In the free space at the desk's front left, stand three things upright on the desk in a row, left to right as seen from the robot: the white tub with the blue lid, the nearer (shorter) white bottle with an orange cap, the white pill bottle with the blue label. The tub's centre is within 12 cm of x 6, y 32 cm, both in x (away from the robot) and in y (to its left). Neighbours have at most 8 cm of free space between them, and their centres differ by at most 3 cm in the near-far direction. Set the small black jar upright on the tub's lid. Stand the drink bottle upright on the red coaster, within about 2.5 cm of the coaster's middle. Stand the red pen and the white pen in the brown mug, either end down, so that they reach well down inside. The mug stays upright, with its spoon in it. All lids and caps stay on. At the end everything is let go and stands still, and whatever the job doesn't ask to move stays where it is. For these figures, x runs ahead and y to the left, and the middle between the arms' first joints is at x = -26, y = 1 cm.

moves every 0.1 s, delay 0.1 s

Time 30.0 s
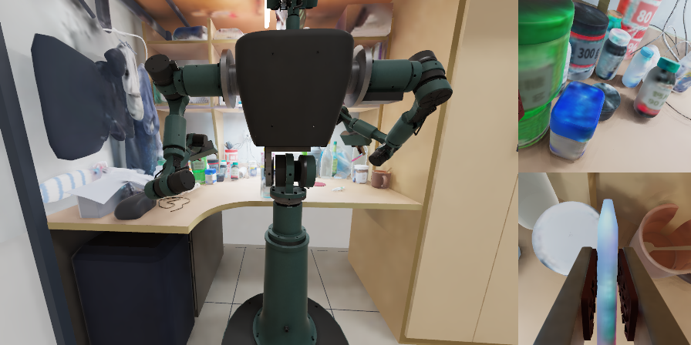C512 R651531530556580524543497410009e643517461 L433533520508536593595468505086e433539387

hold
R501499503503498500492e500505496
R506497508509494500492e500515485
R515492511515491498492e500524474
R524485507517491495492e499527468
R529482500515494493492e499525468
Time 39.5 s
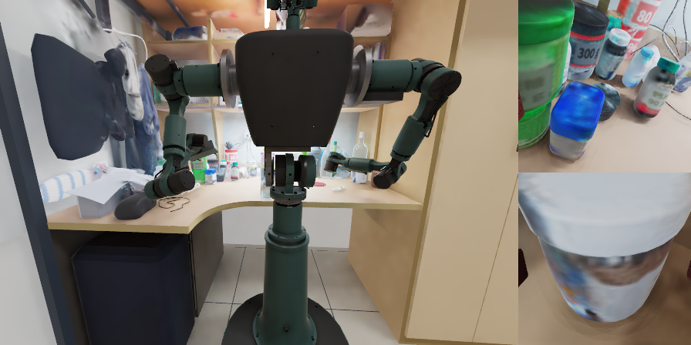C512 R652559538573542554559500420086e632537434 L433533520508536593595468505086e433539387

R502501502
R502501502
R502501501
R502501501
R502501501
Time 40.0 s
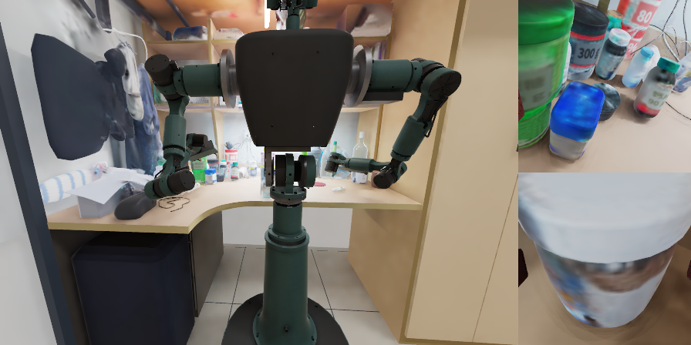C512 R653559539573542554559500420086e633536435 L433533520508536593595468505086e433539387

R502501502
R502501502
R502500501
R502501501
R502501502
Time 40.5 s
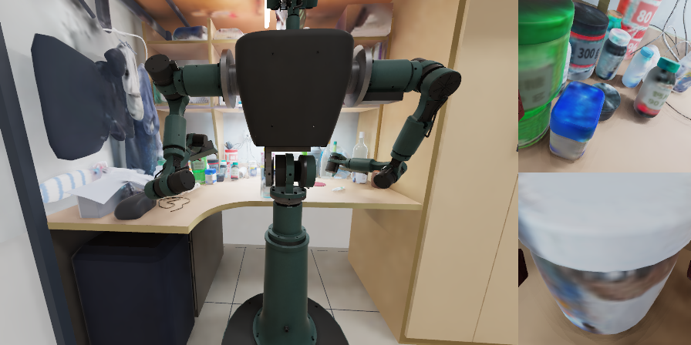C512 R654560540573542554559500420086e633536435 L433533520508536593595468505086e433539387

R502501502
R502501501
R502501501
R502501502
R502501502
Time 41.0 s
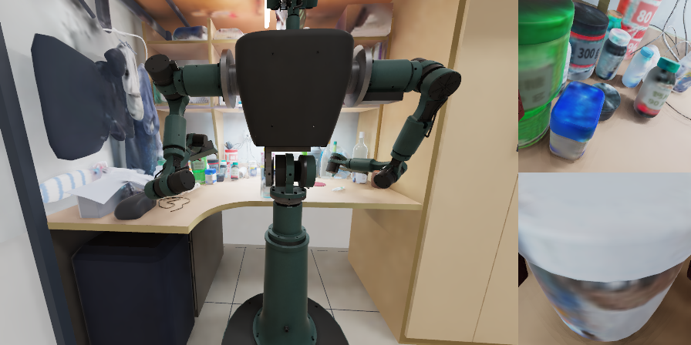C512 R655560540573542554559500420086e634536435 L433533520508536593595468505086e433539387

R502501501
R502501501
R502500501
R502500502
R502500502
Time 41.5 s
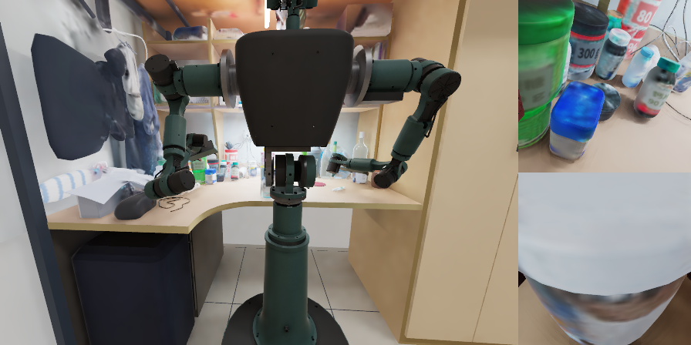C512 R656560541573542554559500420086e634536436 L433533520508536593595468505086e433539387

R502500501
R502501501
R502501502
R502500502
R502500502
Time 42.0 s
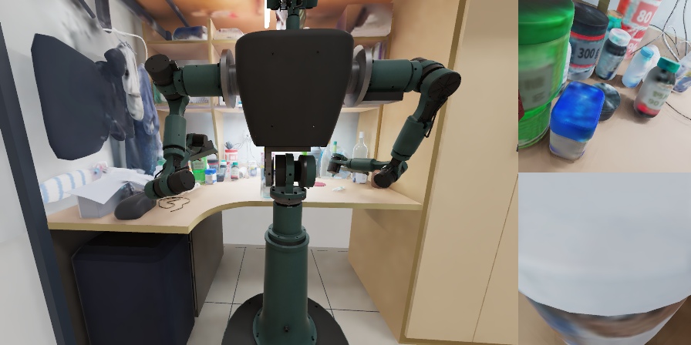C512 R657561542573542554559500420086e634536436 L433533520508536593595468505086e433539387

R502501502
R502501501
R502500501
R503500502
R502500502
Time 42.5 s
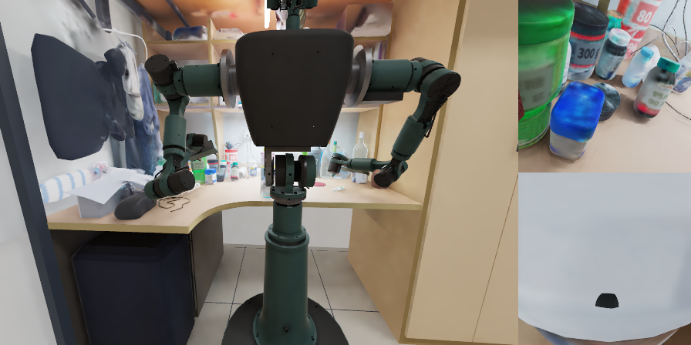C512 R658561543573542554559500420086e635535437 L433533520508536593595468505086e433539387

hold
hold
hold
hold
R500500500499499501483
R500500500499499501483
